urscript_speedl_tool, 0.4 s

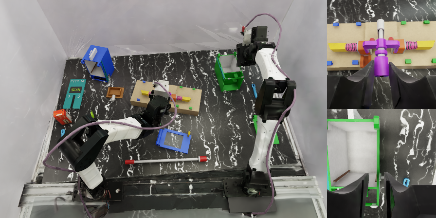R 359 838 755, -7 78 62, 99 0 12, 27. L -26 840 549, 19 34 92, 98 1 -20, 22. Camera 967, -2 86 51, 100 3 0

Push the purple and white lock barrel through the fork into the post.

speedl(in_tool([0.000, 0.000, -0.001, 0.00, -0.01, 0.00]), a=5) # right
rq_move(181) # right
speedl(in_tool([0.003, 0.000, 0.012, 0.00, 0.00, 0.00]), a=5) # left
rq_move(233) # left
